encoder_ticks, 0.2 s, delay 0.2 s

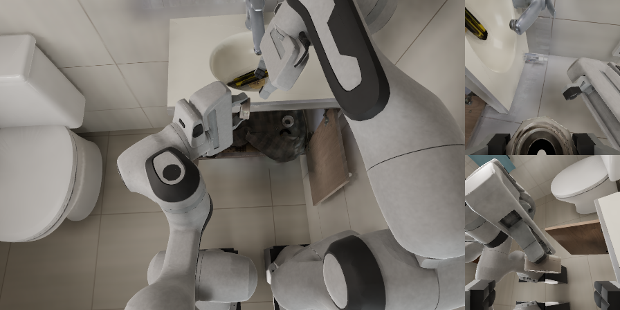R joints 25 -15 -21 -104 31 66 -25, 376 -12 664, -45 50 -74, 86 1 -51, 77. L joints -7 -59 8 -164 -87 127 51, 345 31 613, 53 -84 -9, 17 -1 99, 47. Camera 29 56 1199, 33 0 -94, -5 -100 -2
2328,1881,1813,865,2399,2802,1769,77,1972,1372,2138,182,1059,3489,2632,47

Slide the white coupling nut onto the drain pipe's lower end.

2328,1881,1813,865,2399,2802,1769,78,1972,1366,2140,178,1060,3490,2634,41
